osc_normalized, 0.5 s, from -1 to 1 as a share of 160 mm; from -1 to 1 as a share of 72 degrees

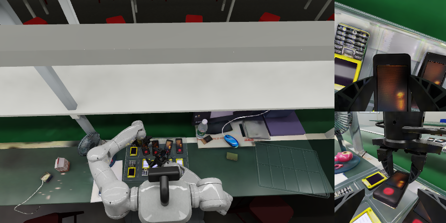R 360 88 102, 66 67 -35, 71 -70 0, 80. L 450 141 57, 1 -4 -100, 28 -96 4, 55. Camera -135 3 1391, 55 -4 -83, -6 -100 1

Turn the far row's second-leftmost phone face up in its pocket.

[0.000, 0.000, 0.000, 0.000, 0.000, 0.000, -0.78, -0.085, 0.010, 0.041, -0.016, 0.055, 0.145, 0.02]
